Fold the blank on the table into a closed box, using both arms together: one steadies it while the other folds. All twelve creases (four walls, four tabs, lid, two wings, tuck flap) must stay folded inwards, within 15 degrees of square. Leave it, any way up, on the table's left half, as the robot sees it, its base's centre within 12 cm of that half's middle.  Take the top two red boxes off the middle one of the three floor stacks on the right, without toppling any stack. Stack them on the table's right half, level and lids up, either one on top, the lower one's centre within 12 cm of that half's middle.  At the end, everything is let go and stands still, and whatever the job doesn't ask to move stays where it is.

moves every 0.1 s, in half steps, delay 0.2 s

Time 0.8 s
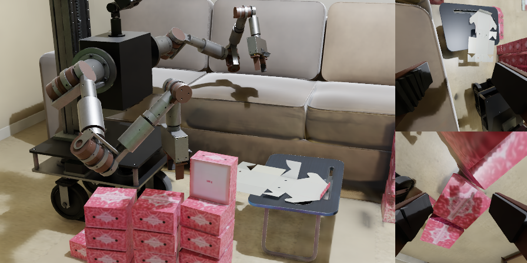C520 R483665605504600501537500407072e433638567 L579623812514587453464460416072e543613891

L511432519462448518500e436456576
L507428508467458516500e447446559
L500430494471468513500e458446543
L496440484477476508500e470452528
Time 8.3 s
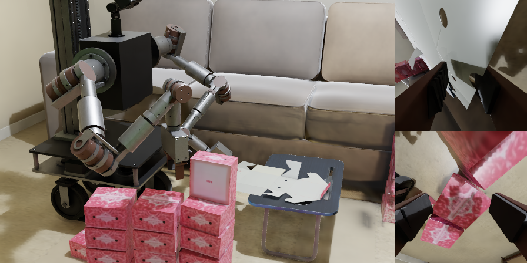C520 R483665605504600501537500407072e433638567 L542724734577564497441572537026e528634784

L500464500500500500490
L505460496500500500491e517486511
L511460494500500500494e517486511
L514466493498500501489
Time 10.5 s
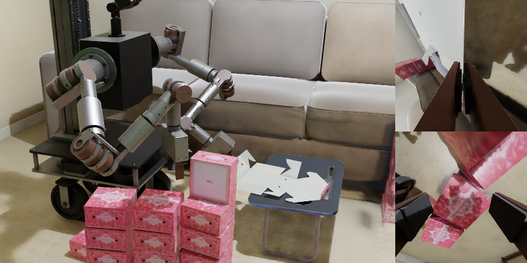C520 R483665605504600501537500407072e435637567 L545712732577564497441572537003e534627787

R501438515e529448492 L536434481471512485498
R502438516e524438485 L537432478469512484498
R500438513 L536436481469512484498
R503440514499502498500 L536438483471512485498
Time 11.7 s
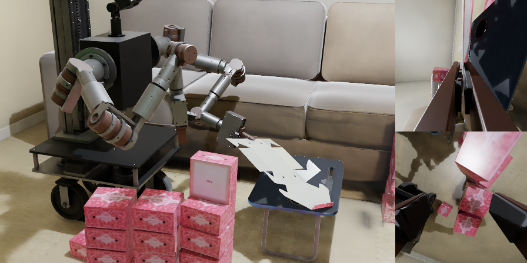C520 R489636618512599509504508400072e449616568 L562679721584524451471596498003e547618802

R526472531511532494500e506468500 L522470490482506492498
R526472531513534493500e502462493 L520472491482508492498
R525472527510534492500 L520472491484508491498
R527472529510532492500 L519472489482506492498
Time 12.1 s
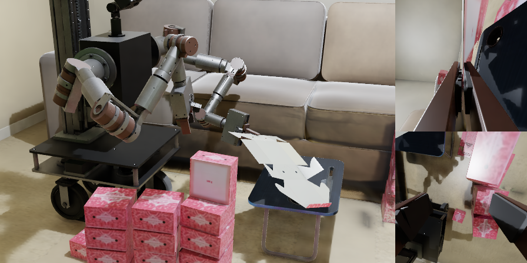C520 R495630625520597513479517404072e452611569 L566672719582511443477596486003e549617805

R527480522509526495500 L514482493486504497498
R524488515507518495500e499478498 L508492499490504501498
R523490511505516496500e495476493 L508492499491504503498
R522490507505518496500 L508494497492504503498
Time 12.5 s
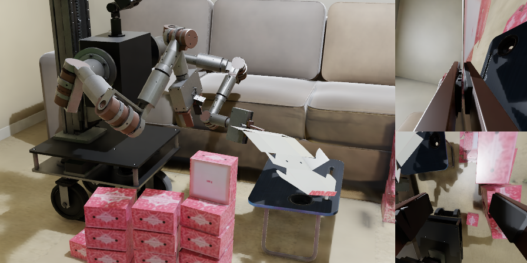C520 R501625631527595516461526411072e454608570 L569668717579502439480595477003e550617807

R522494509505516496500 L504496499493502505498
R526496508503514497500 L503498501492502507498
R528496507504512499500 L503500503492504507498
R525496506506512498500 L503500503494502506498
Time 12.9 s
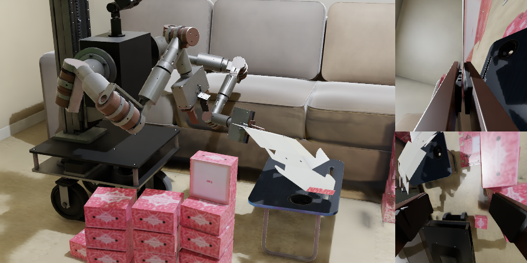C520 R506624632531594515451529418072e455606571 L570667717578502437476593472003e551617809

R525496506505514496500e503494501 L503498501494502506498
R527498505503514497500e505494502 L502500499492504507498
R525498504503512497500 L503500501492502507498
R525496506506512498500 L503500503493502509498
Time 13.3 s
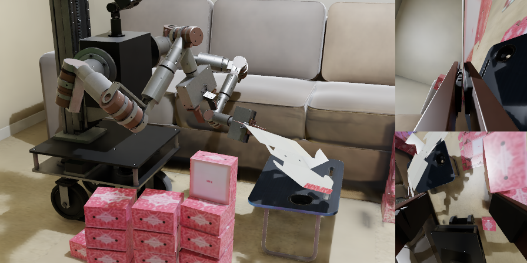C520 R512623633535593515443533425072e457605572 L571667717576502435470590468003e552616812

R527496505506514498500 L503500501493504509498
R527498505503514497500 L503500501494502506498
R516500503502508499500
R516498503504508499494 L501500502496502506498
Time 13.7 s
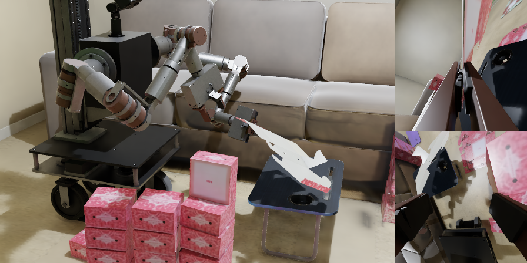C520 R518622634538591514437537432072e459605574 L572667718575503434465586464003e553616815

R525496504503512497494 L503500501493504509498
R525498506503512497500 L503500501492502507498
R525498506506512498500 L503500501492502507498
R527498505506514498500 L503500501494504508498
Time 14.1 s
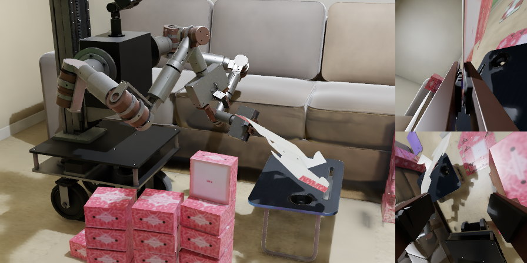C520 R522622635541590513432540438067e460606576 L572667718573504432460583461003e553616817

R517498505501508497500
R515498505501508497500 L503500501495500504498
R525496504506512498500 L500500500492502507498
R527496505506512498500 L501500502493502509498
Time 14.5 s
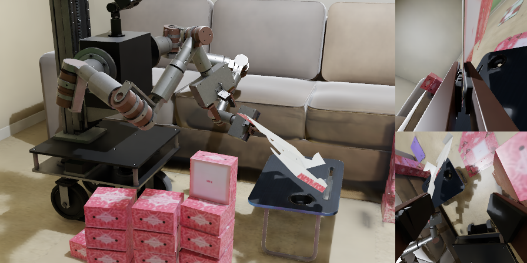C520 R527621636543589512428542445067e463606578 L572667718572504431455579459003e554616819

R525498506503514497500 L503500501493502509498
R525498506503514497500 L503500501492504507498
R516498503504508499500 L503500501495502504498
R517498505504508499500 L503500501498500505498
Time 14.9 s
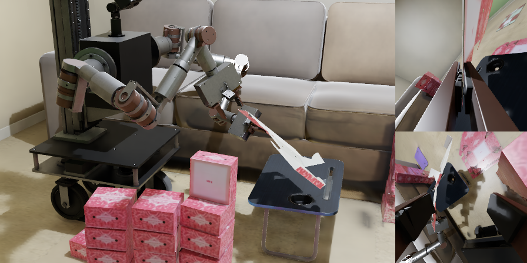C520 R533621637546588510423546455067e465606581 L572667718570505429450574456003e554616821

R525496504503512497500 L501500502494502508498
R525496506503512497500 L503500501492504507498
R525498506504512499500 L503500501492502507498
R527498505506514498500 L503500503493502509498
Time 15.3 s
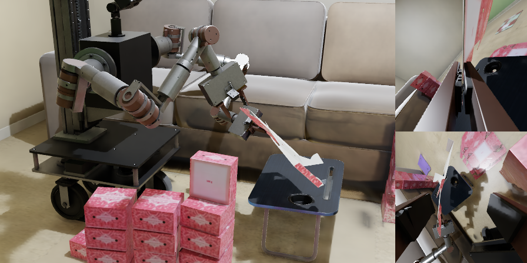C520 R538620637549587509421548462067e467606583 L573667718568505427445570454003e555616823

R517498505504508499500 L501500502496502506498
R517498505502506499496 L503500501497502503498
R523496505503512497496 L502500499494502506498
R523496505503512497500 L503500501494502506498
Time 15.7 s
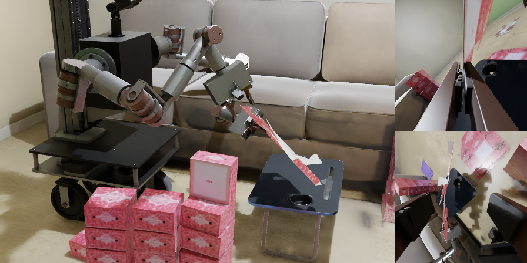C520 R542620638550586507419550470065e469606586 L573667719567505426441565452003e555616826

R521498505504510499500 L501500502494502506498
R519498506504510499500 L503500501494502506498
R517498505503508497500 L503500501496502506498
R513498502501506497500
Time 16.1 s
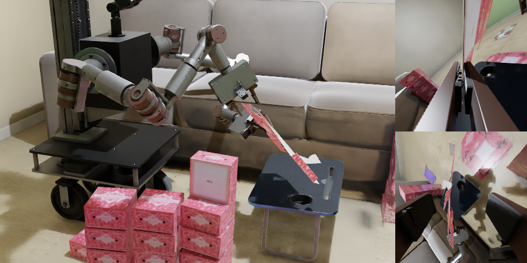C520 R547619639552585505417552479064e471606589 L573667719565505424437560450003e555617828

R511500502502506499500e509508514 L500500500497502503498
R512498504502506499500e509508514 L500500500495502504498
R512496504504506499500
R511498502502506499500 L500500500497500503498
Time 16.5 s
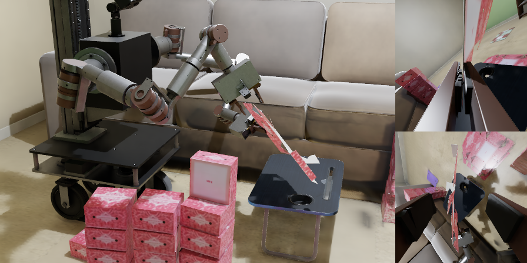C520 R550618640554584504417554483064e472606591 L574667719564505423435557450003e556617829

R511500500502504499500
R510498503502504499500 L501500502497502503498
R507500502
R507500502501504497500
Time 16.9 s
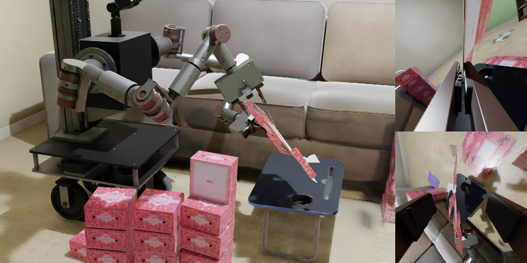C520 R552619640554584503417554488064e473607593 L574667719563505423434555449003e556617829

R507500502 L502500499499500503498
R504500501
R504498501500502500500 L500500500497502503498
R504500501502504499500
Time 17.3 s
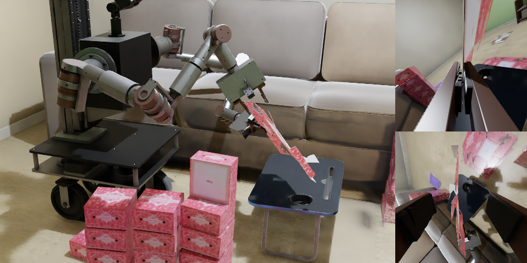C520 R554618640555583502417555490064e474607594 L574667719563505423433554449003e556617830

R505500502
R504500501
R504498501500502500500 L502500499499500503498
R504498501
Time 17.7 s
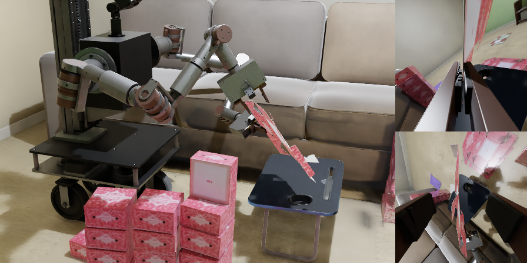C520 R555618640555583502417555491064e474607594 L574667719563505422432553449003e556617831

R505500502502504499500 L501500502499500503498
R505500502
L500500500498500501498
R504498501500502500500 L500500500497502503498
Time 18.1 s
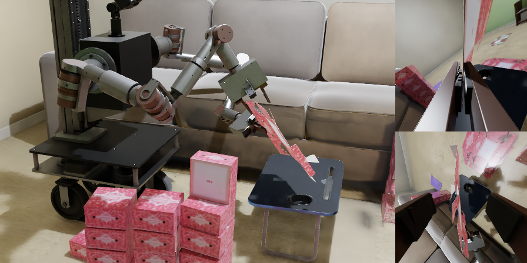C520 R556618641556583501417556494064e475606595 L574667719563505422432552448003e556617831

R504500501
hold
hold
hold
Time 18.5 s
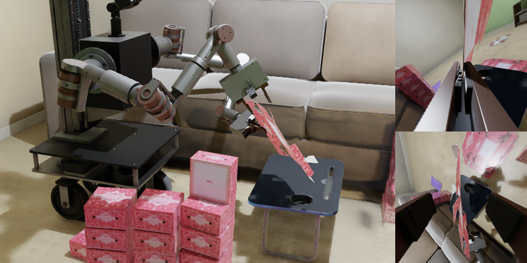C520 R556618641556583501417556494064e475607596 L574667719562505422431550448003e556617832

hold
R506510500500502500495
R513520500500502500495
R513524502
R513524502
R515524501
R515524499
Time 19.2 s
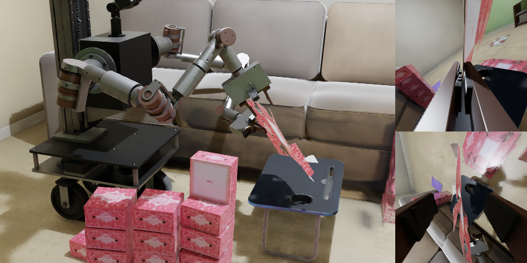C520 R560622641556583500417556496060e475608597 L574667719562505422430550448003e556617832

R513522500500500500495
R511520500500500500495
R511518500
R509518501
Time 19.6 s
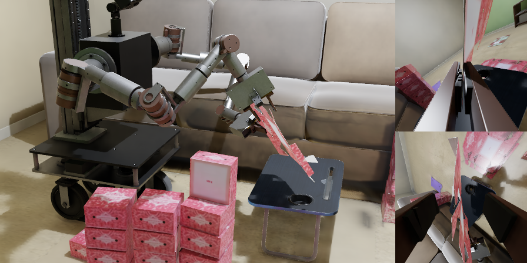C520 R563626641556583500417556496056e475611597 L574667719562505422430550448003e556617832

R509516501
R509514501
R506512500
R506510500
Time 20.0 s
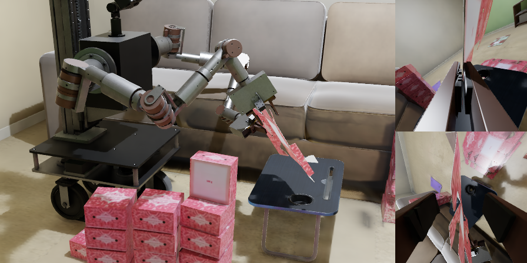C520 R565630641556583500417556496055e475612598 L574667719562505422430550448003e556617832

R504506501
R503506501500500500484
R504508501500500500484
R504508501500500500495
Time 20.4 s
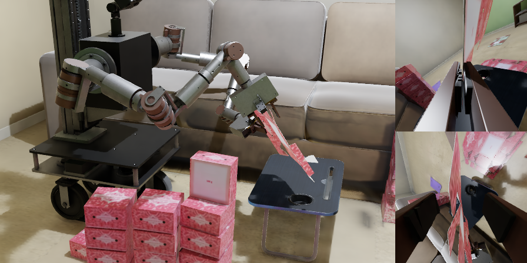C520 R566631641556583500417556496045e475613598 L574667719562505422430550448003e556617832

R504508499
R504506499
R503506501
R503506501
